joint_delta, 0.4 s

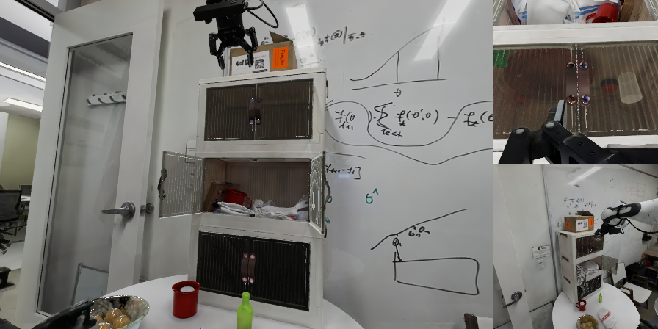R joints -48 -12 36 -109 26 134 -29, 650 -69 786, 63 7 -78, -10 100 1, 87. Camera 3 -410 423, 91 41 8, 41 -91 4

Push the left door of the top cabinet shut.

done
